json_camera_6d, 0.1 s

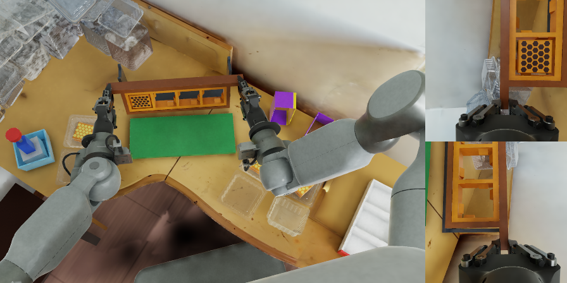R 72 -166 1076, -28 -79 55, -2 -57 -82, 14. L -276 -143 1067, -3 -82 57, 2 57 82, 14. Camera 1083, 0 -37 -93
{"right": {"position": [0.072, -0.166, 1.076], "rotation": [-0.961, 0.238, -0.143, -0.019, -0.569, -0.822], "gripper": 0.014}, "left": {"position": [-0.276, -0.143, 1.067], "rotation": [0.999, -0.037, 0.006, 0.017, 0.573, 0.820], "gripper": 0.014}}

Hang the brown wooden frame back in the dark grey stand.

{"right": {"position": [0.070, -0.177, 1.072], "rotation": [-0.958, 0.263, -0.110, -0.016, -0.434, -0.901], "gripper": 0.000}, "left": {"position": [-0.277, -0.154, 1.062], "rotation": [0.999, -0.036, 0.005, 0.011, 0.438, 0.899], "gripper": 0.000}}
